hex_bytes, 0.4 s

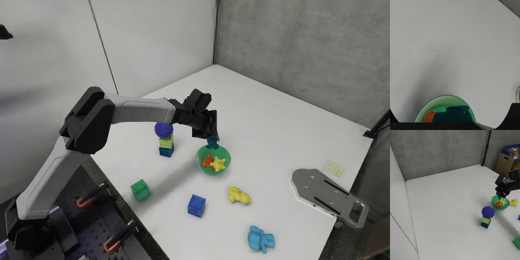R 71 563 554, 50 70 51, 87 -39 -32, 49. Camera 741, 1 69 73, 100 -1 0

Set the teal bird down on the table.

64763E65F960698B3F67A
